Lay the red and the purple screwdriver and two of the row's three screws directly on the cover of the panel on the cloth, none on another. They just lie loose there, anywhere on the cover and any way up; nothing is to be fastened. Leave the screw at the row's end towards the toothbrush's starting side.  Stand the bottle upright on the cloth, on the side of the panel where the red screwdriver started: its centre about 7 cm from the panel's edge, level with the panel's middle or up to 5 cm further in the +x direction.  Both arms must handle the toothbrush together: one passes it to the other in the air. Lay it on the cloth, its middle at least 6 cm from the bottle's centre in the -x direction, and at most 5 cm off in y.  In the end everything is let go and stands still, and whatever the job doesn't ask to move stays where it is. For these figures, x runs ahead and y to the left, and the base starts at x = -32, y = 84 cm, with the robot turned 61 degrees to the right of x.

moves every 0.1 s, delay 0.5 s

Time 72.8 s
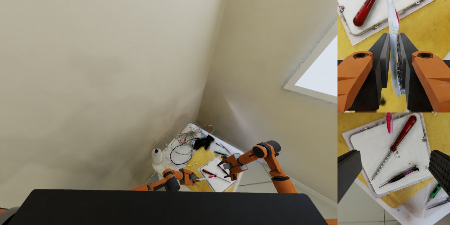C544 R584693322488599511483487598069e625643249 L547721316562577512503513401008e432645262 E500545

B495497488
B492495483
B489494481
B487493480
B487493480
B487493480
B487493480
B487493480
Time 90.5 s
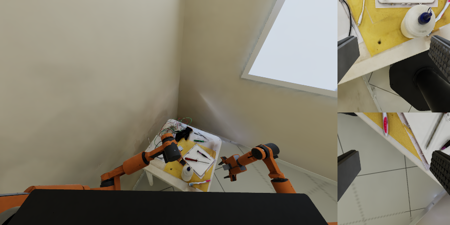C545 R587699320488599511483487598070e627644245 L515681332519597515566499425071e437634288 E500545

done
